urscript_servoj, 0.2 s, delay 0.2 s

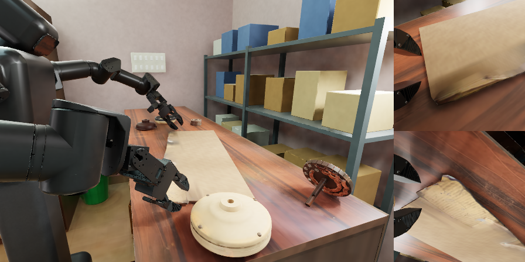R joints 54 -82 -38 -112 22 -17 29, 438 -354 35, 56 37 -74, 57 48 67, 41. L joints 76 139 28 -37 13 -50 -3, 633 382 36, 54 -40 -74, -55 51 -67, 41. Camera 313 -832 352, 33 91 -27, 94 -34 -1
servoj([0.9387, -1.4285, -0.6690, -1.9536, 0.3756, -0.3011, 0.5122]) # right
rq_move(145) # right
servoj([1.3345, 2.4190, 0.4915, -0.6468, 0.2218, -0.8688, -0.0547]) # left
rq_move(145) # left

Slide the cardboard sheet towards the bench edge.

servoj([0.9528, -1.4637, -0.6259, -1.9695, 0.3846, -0.2460, 0.4667]) # right
rq_move(148) # right
servoj([1.3361, 2.4054, 0.4933, -0.7123, 0.2015, -0.8052, -0.0278]) # left
rq_move(147) # left
